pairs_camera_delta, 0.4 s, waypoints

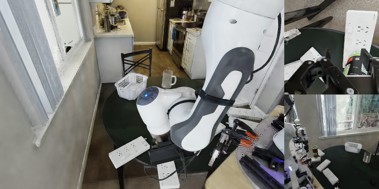R 131 246 628, 34 71 61, -94 31 16, 54. Camera 738, 1 -83 -55

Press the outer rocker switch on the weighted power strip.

position x=+9 y=+53 z=+47 rotation rx=+11.8 ry=+8.3 rz=-13.4 grip=-54
